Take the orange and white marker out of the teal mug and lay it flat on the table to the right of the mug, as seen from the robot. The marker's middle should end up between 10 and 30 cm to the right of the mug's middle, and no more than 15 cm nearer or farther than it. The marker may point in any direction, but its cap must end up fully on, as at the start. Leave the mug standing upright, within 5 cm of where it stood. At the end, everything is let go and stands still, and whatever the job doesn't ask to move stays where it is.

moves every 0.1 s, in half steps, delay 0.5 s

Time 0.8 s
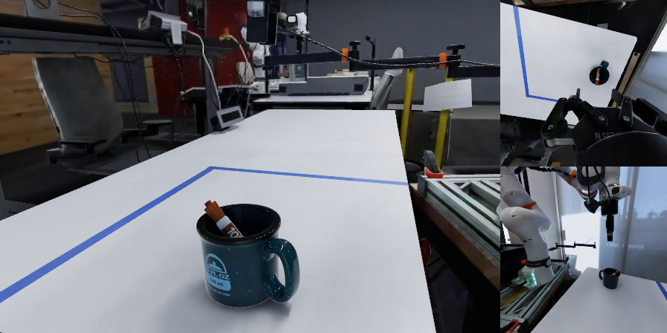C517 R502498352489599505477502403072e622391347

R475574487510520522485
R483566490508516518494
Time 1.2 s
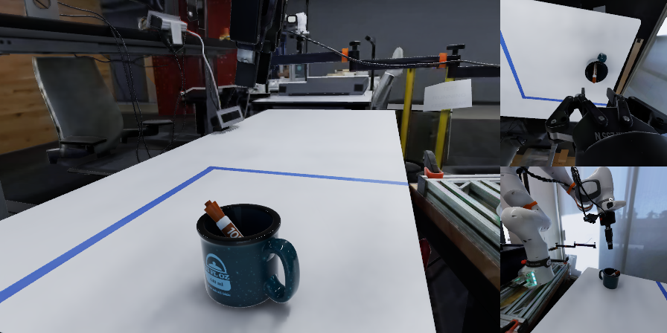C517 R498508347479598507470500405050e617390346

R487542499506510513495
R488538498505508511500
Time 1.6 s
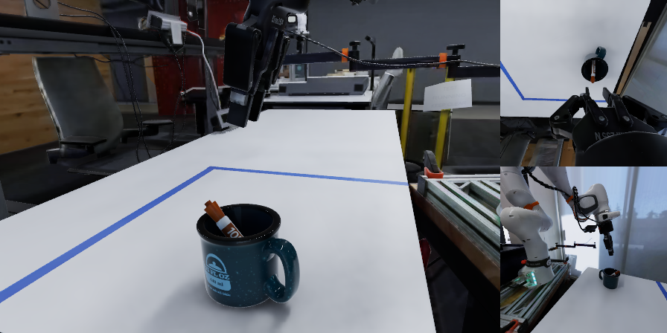C517 R496516345472595512463500407039e610389342

R493522499501506508500
R496522500503506507500
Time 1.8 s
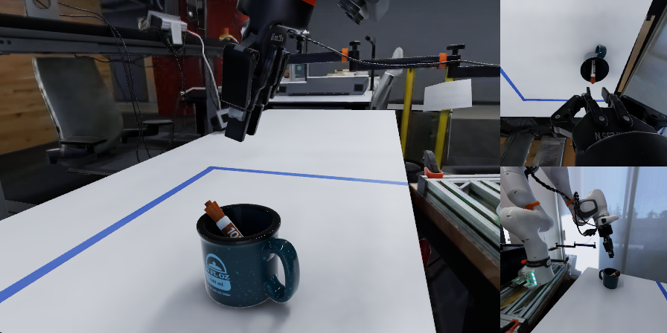C517 R495519345469594514461501408034e606389341

R496520500503506507500
R496518500502504506500
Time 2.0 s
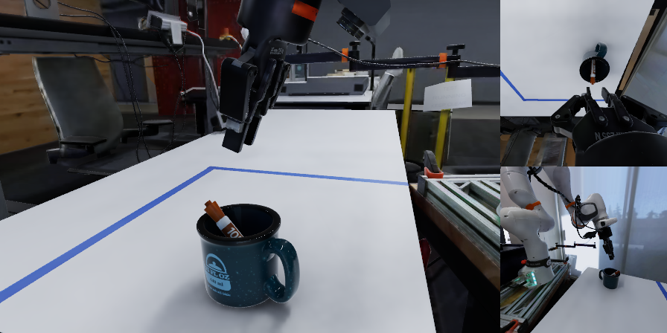C517 R494522344467593515459501409034e602389339

R496510500
R496504502
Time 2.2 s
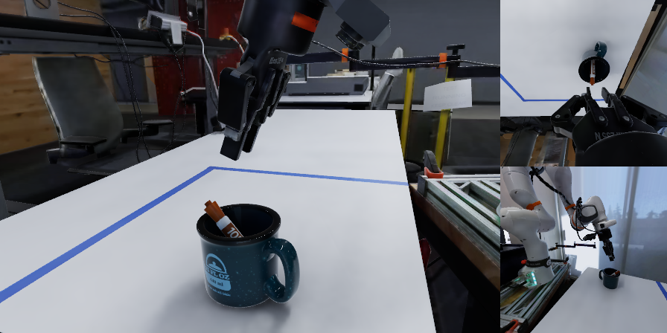C517 R494524344466593516458501409034e600389338

R496500500
R496500500
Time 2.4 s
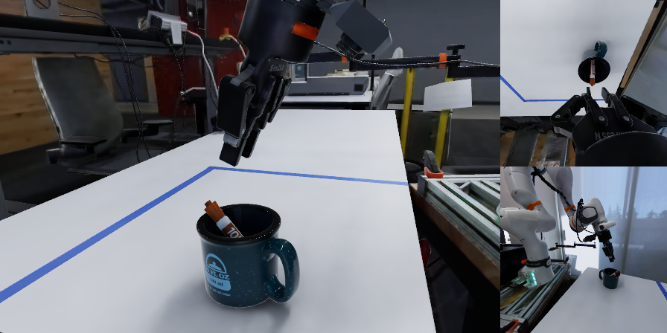C517 R493525344465592517457501410034e598389337

R496500500
R496500502
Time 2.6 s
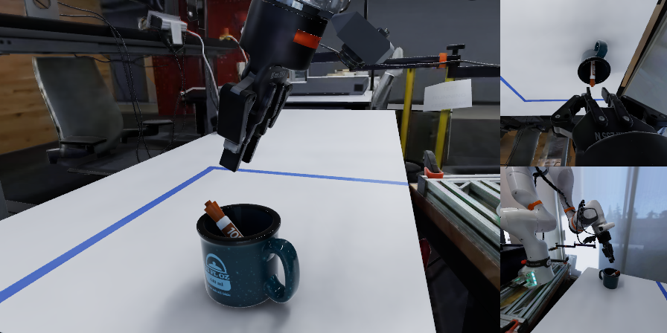C517 R494526344465592518457501410034e597389335

R496498502
hold
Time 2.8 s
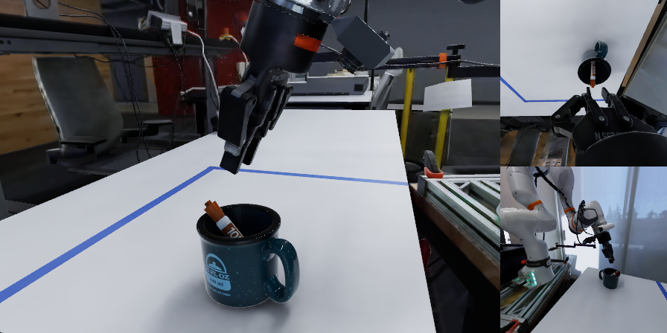C517 R494527344464592518457501410034e597389335

hold
hold
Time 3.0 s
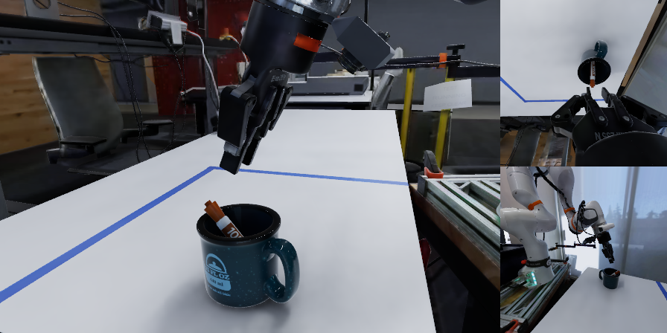C517 R493527343464592518457501410034e597389335

R500522496
R501544493500502500500
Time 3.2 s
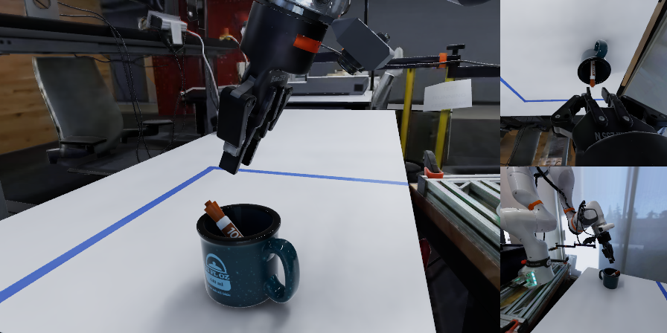C517 R493527344464591518456501410034e596389335

R500570496
R494584501497504499500
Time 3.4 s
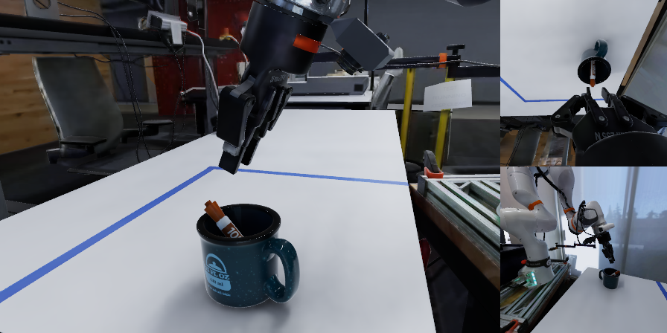C517 R493527344464591518456500410034e596389335

R490568502e411532445
R487570506e409540437
R487568510e413548431
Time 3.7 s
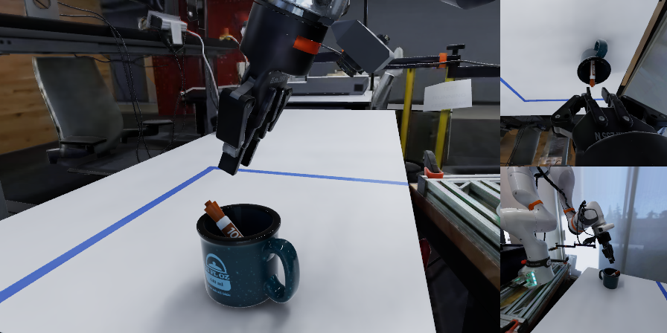C517 R493528343463591519457501410034e594390333

R487562516
R487552521507504501500
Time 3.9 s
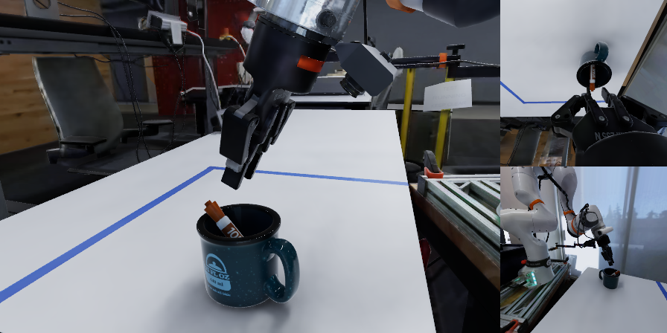C517 R494533343463591519456501410034e589391330

R488542518507502501500
R487536514508502503500
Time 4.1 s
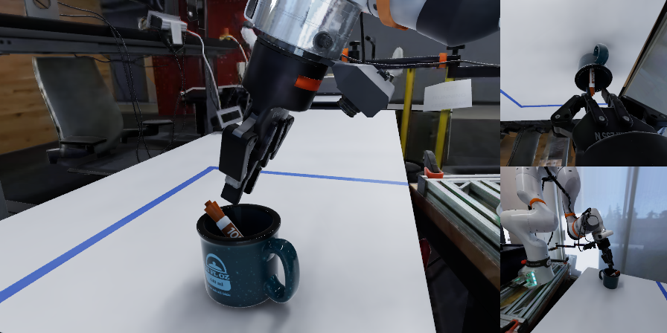C517 R493538342464592516456499410034e583393328

R486530513507500501500
R486526513507500501500
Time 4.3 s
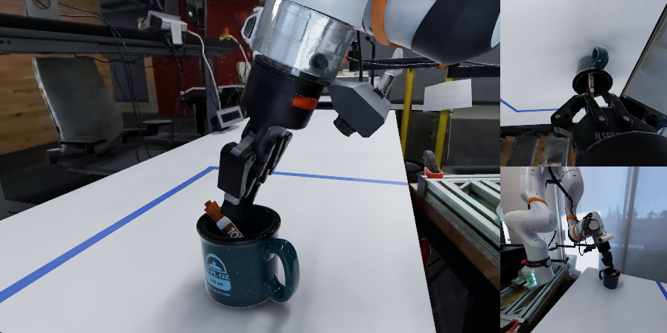C517 R493543342464592515455498411034e576396324

R484524513505500502500
R484522513
